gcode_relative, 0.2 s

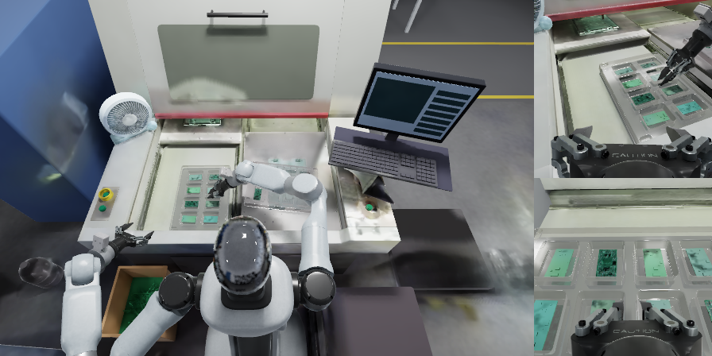R 543 237 -11, 0 69 -72, 100 0 0, 21. L 297 457 148, 76 -28 -59, -36 -93 -3, 101. Camera -192 -49 1239, 56 -1 -83, 0 -100 1

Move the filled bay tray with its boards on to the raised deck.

T1 G91 G1 X0.3 Y0.3 Z-2.8 A-0.1 B-0.2 C0.1 S0.0
